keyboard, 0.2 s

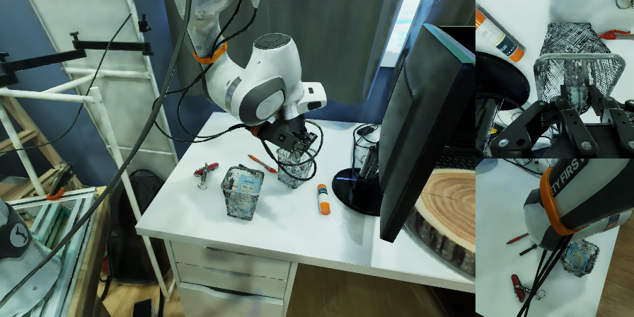R 176 379 604, 33 89 32, -68 -1 73, 33. Camera 500, 0 57 82, 100 0 0

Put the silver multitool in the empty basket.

> f6 x33
